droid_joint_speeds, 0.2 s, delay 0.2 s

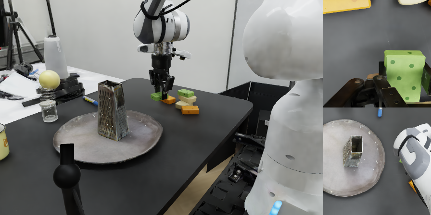R joints -37 33 5 -110 -3 143 -101, 526 -338 71, 0 -1 -100, -94 35 0, 43. Camera -17 438 427, 52 -75 -40, -82 -57 1

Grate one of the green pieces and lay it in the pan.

[-0.12, -0.23, 0.32, 0.03, 0.16, -0.42, -0.49, 0.97]
